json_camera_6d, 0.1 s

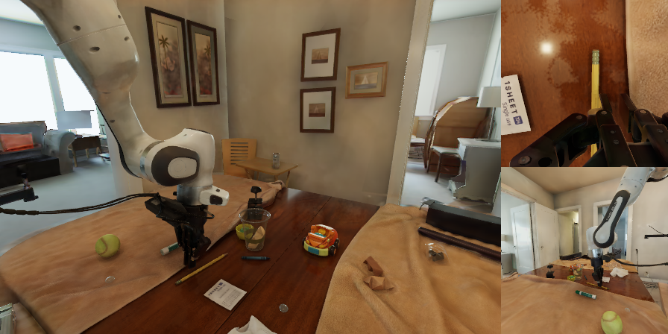R -161 251 648, -10 98 16, -73 -18 66, 16. Camera 445, -1 -96 -27
{"arm": {"position": [-0.161, 0.251, 0.648], "rotation": [-0.674, 0.052, -0.737, -0.732, -0.181, 0.656], "gripper": 0.016}}

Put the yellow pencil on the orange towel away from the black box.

{"arm": {"position": [-0.133, 0.231, 0.652], "rotation": [-0.693, 0.172, -0.700, -0.721, -0.179, 0.670], "gripper": 0.017}}
